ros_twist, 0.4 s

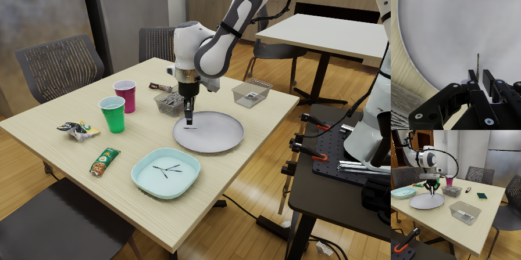R 586 43 40, 0 0 -100, -39 92 0, 16. Camera 215 790 583, 35 -74 -58, -91 -42 -1

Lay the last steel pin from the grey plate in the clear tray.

twist: {linear: {x: 0.000, y: 0.000, z: -0.018}, angular: {x: 0.00, y: 0.00, z: 0.00}}
gripper: {position: 0.016}
